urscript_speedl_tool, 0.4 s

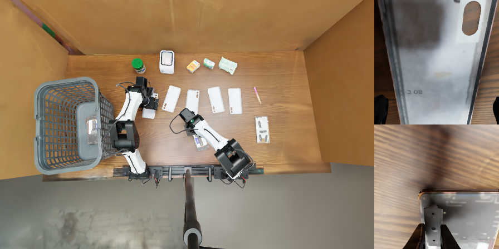R 31 989 112, -3 100 -2, 95 4 31, 14. L -242 984 261, 0 100 -2, 99 -1 -14, 91. Camera 1019, 0 99 15, 100 0 0

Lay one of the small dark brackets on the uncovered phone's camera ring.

speedl(in_tool([0.001, 0.000, 0.013, 0.00, -0.02, 0.00]), a=5) # right
rq_move(230) # right
speedl(in_tool([0.000, 0.000, 0.026, 0.00, -0.01, 0.00]), a=5) # left
rq_move(10) # left
